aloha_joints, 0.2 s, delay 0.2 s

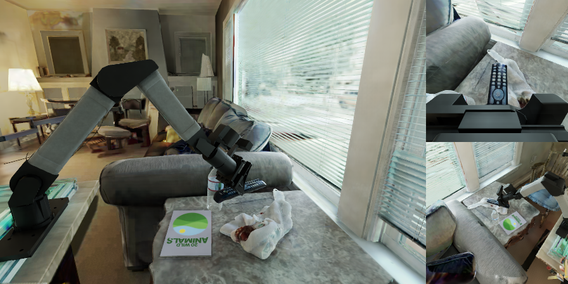R joints 11 132 78 11 -9 -8, 524 118 144, 68 28 -68, 38 -93 0, 46. Camera 281 -484 504, 25 93 -28, 97 -26 0
[0.185, 2.302, 1.365, 0.184, -0.153, -0.135, 0.62]

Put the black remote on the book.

[0.109, 2.160, 1.111, 0.346, -0.248, -0.221, 0.00]
